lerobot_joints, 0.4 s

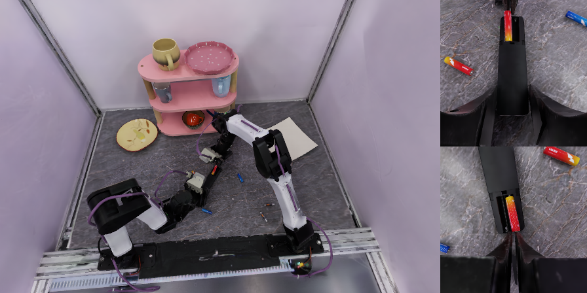R joints 27 135 113 -78 -32 -112, 350 -45 35, -38 41 -83, 68 73 5, 3. L joints -59 102 19 63 -24 -8, 244 23 25, 79 -52 -32, -55 -83 0, 38. Camera -176 -25 925, 57 -3 -82, -7 -100 -1
{"right_j1.pos": 27.5, "right_j2.pos": 135.1, "right_j3.pos": 113.5, "right_j4.pos": -77.9, "right_j5.pos": -31.7, "right_j6.pos": -112.1, "right_grip.pos": 3, "left_j1.pos": -59.1, "left_j2.pos": 102.0, "left_j3.pos": 18.7, "left_j4.pos": 63.2, "left_j5.pos": -24.0, "left_j6.pos": -8.4, "left_grip.pos": 44}

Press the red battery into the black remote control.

{"right_j1.pos": 28.2, "right_j2.pos": 135.2, "right_j3.pos": 112.4, "right_j4.pos": -77.7, "right_j5.pos": -32.9, "right_j6.pos": -112.0, "right_grip.pos": 3, "left_j1.pos": -58.9, "left_j2.pos": 101.3, "left_j3.pos": 19.1, "left_j4.pos": 60.6, "left_j5.pos": -23.1, "left_j6.pos": -8.3, "left_grip.pos": 0}
